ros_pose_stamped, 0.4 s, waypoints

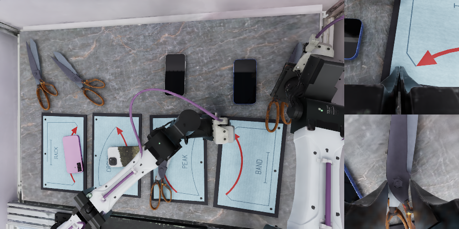R 524 -421 32, 45 -13 -88, -29 -96 -1, 31. L 406 -260 25, 6 -91 -40, -100 -6 0, 0. Camera 456 -199 681, -3 19 -98, 1 -98 -19
right_pose: {position: {x: 0.5244, y: -0.4208, z: 0.0324}, orientation: {x: 0.960, y: -0.143, z: 0.238, w: 0.031}}
right_gripper: {position: 0.0310}
left_pose: {position: {x: 0.4056, y: -0.2604, z: 0.0247}, orientation: {x: 0.610, y: -0.574, z: 0.398, w: 0.373}}
left_gripper: {position: 0.0000}

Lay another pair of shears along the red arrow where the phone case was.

right_pose: {position: {x: 0.4768, y: -0.3977, z: 0.0965}, orientation: {x: 0.945, y: -0.084, z: 0.314, w: 0.026}}
right_gripper: {position: 0.0120}
left_pose: {position: {x: 0.4044, y: -0.2584, z: 0.0200}, orientation: {x: 0.618, y: -0.575, z: 0.388, w: 0.371}}
